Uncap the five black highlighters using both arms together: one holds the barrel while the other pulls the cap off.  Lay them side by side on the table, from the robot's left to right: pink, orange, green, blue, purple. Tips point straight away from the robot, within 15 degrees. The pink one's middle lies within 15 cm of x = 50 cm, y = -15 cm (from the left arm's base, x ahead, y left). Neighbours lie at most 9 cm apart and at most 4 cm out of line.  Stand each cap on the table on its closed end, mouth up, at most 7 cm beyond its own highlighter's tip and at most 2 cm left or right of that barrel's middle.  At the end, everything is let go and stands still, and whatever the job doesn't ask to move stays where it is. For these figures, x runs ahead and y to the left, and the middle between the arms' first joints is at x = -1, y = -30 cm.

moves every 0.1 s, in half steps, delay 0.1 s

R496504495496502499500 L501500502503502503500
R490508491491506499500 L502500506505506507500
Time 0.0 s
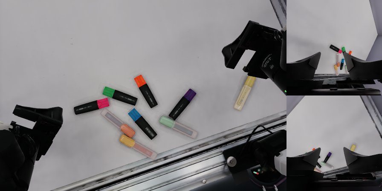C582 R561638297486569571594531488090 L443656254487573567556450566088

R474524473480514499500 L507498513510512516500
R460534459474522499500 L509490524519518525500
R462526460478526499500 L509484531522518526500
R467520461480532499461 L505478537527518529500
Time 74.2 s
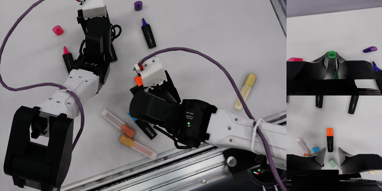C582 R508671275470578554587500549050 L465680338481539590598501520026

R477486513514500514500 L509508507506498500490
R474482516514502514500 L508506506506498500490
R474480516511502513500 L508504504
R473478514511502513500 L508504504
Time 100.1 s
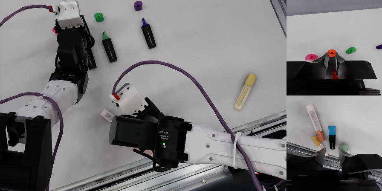C582 R503671251476594523575503566050 L451681332484537591598498518025

R503502501
hold
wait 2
R502510499 L500502500500500500525
R504518499 L500502500500500500525
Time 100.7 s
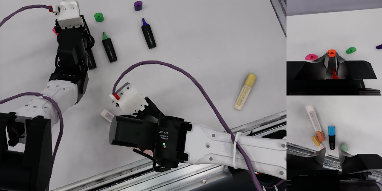C582 R503671251476594523575503566050 L451681332484537591598498518026

R503540497499498498500 L500502500500500500523
R501558496
R497562497 L500486500
R490560497 L500474500
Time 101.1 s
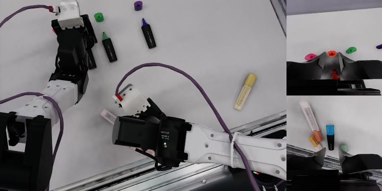C582 R505675250477595523575502566050 L451681332484538591598498518049

R489544498 L500444500
R485528499 L500416500
R487518498 L499398498
R490514497500498500489 L501378502
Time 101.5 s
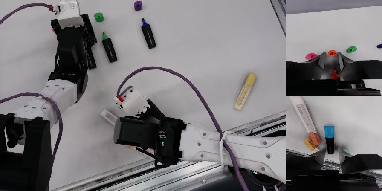C582 R505680251477594523575502566050 L451679331484541590598499518049

R495516498499498498489 L502370506508500499500
R497516497499498498491 L502396506508500499500
R497516497 L501424502506500500500
R499512496 L501452497
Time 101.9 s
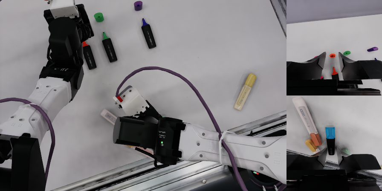C582 R504681251476594523575503566039 L451668332484539590598499518049

R499508496 L501464497
R501506497499498498471 L502458499
R501506497499498498471 L501456502508500499500
R501506496497498499479 L501456502508500499500
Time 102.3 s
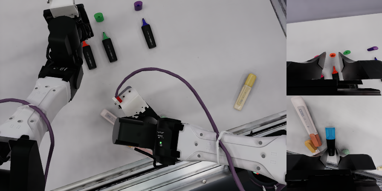C582 R504682251477594524575502566029 L451668331484541590598499518049

R501506496497498499485 L501458504508500499500
R501506496497498499485 L501472502
R501506496497498499485 L501492502
R501506496 L501506502
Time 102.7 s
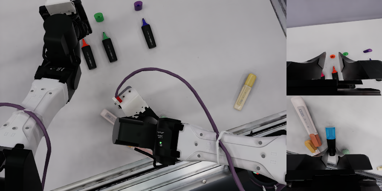C582 R504682251477594524575502566026 L451662332484537591598498518049

R501506496 L501510502
R499504496 L502508499498508505500
R501504496 L503508497500514511500
R501494496 L510504492500528519500
R501484496 L514502486502538525500
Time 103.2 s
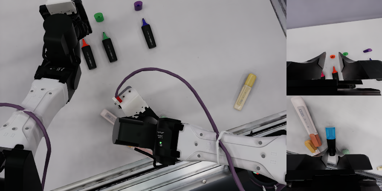C582 R504682251477594524575502566026 L452661332486537592599501515049

R501454496 L517500481504544528500
R499424496 L517498475507546531500
R499416496 L510494480507538525500
R490404508490502514490 L508490480512538528500
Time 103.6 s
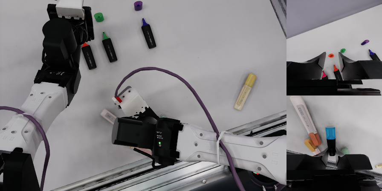C582 R504679251479595524575500566026 L456661330499536593599512496049

R491400516485506524490 L506490481515540529500
R486408533476510534490 L508492476516546533500
R478416550471512542490 L512494474518548534500
R469430556466512548490 L514490474521548535500
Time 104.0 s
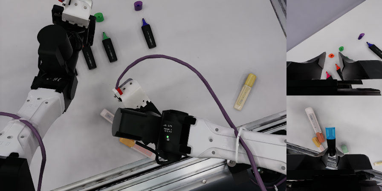C582 R503671253472594519578510562026 L458660328512533594595525479049

R460438555466508554490 L516488473524548536500
R456442550467506556490 L516486473526548537507
R453442547468504558490 L516486473528548537507
R450436550469504562490 L515488471530548536506
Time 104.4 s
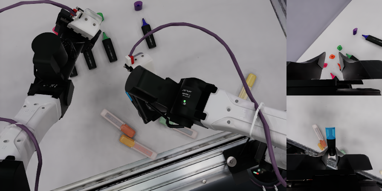C582 R500667264457590509580534550026 L461658326528528592583541462053

R448434550469504562490 L515488471532546535500
R450436550467506563490 L516490469534546535500
R450438550466506561490 L518490468536546534500
R452444549465506561490 L518488466537544533500
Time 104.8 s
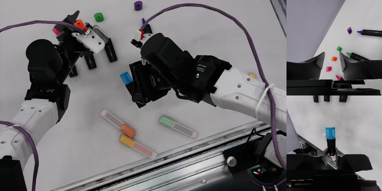C582 R495661275434575500570561536026 L464655323545521587564561452056

R454444550464506560490 L518490466537544533500
R455440552466508561490 L519492464537542533500
R454432555467508563490 L519496464539542533500
R456430556469508562490 L518500462539540531500
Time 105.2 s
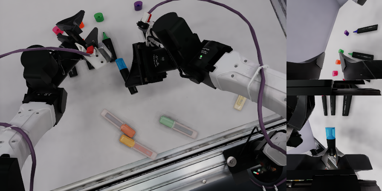C582 R491660283421561496559578521026 L467652321557515581547575454056

R457428558469508562490 L518504462539540531500
R461426558471506561490 L516512462536538530500
R468426552474506558490 L513522464533534527500
R474428541480502550490 L509532467524530521500
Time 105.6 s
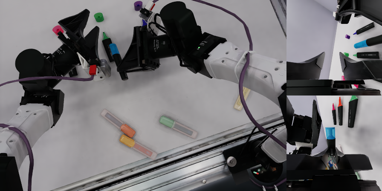C582 R485657293408538495538592500026 L471645319570506571526591467056

R482430532485502546490 L508542468519526519500
R484432527489500540490 L504550471512522515500
R490438525492500537490 L503552473509518514500
R494444524492500532490 L500552477506516511500
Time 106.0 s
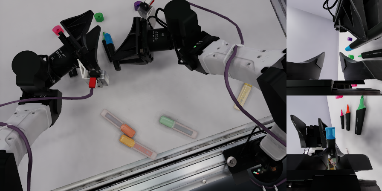C582 R482654297403525496525596490026 L473643317576503565516596476056

R497448522493500528490 L496554478503514509500
R499450522493502528490 L494554479503514509500
R499452522494502530490 L495554480506514511500
R500454519497502527490 L496552482505512509500
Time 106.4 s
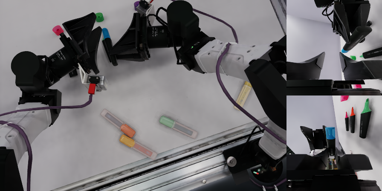C582 R480652300401515498515597483026 L474643315580502560510598483056

R505458513499500522490 L495552485500508506500
R507458508502498516490 L492548488497506503500
R509460507505498513490 L490546489494504502500
R508464506506498511490 L490550491490502501500
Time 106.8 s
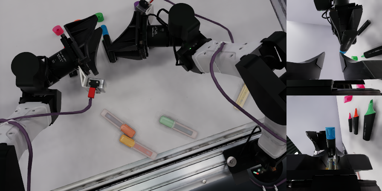C582 R480651302400509499509597479026 L475643314582501557506599489056

R508470504508496510490 L490552491487502500500
R506474504507496508490 L491548493487500500500
R504480501506498504490 L493538492489500500500
R500486500 L495522493494500500500
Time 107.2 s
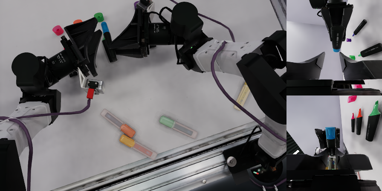C582 R481648302400505499505598481026 L474648314583503556506599486056

R498488501 L501510496
R498490501
R498490501
R498490501
R498490501
R498490501
R498490501
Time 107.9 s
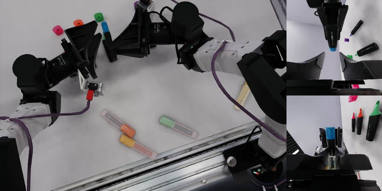C582 R481648302400505498505598481026 L474649313583504556506599485056

R498494501
hold
hold
hold
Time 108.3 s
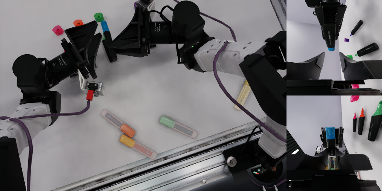C582 R481647302400504498505598482026 L474649313583504556506599485056

hold
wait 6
L504498505
L511498507
L524496513503500501500
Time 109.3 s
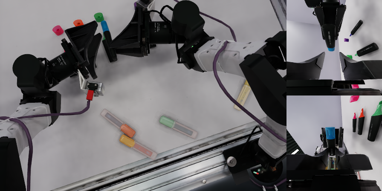C582 R481647302400505498505598482026 L474649313583504556506599484056

L536496519504502501500
L539494520506502500500
L533488520506502500500
L517476519509500501485
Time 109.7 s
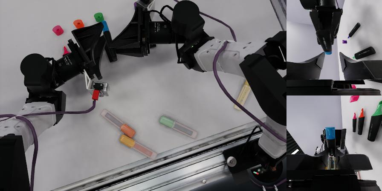C582 R481647303400505499505598482026 L478653314583506555505598482056

L509472518511500500485
L510474516508500499488
R500496500 L510478511506502500500
R500496500 L510480511506502500500
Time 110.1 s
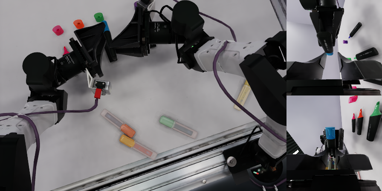C582 R481647303400505499506598481026 L478652314583505555505599484042

R500496500 L508480512
L505486509
L501494504502500499467
L498502501500500500467
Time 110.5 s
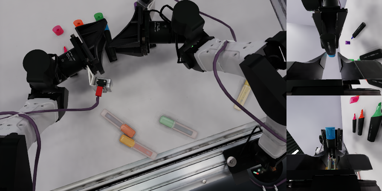C582 R481647303400505499505598482026 L479649316584503555505599487038

L500502500499500498476
L500502500499500498484
L500502500497500499484
L500502500497500499484
